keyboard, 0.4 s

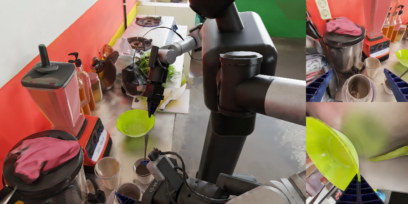R -20 757 798, -27 79 -55, 64 57 51, 3. L -58 520 322, -81 28 52, 54 1 84, 103. Camera 823, -1 64 76, 100 1 0

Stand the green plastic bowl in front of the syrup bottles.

R> a48 w28 e10 x3
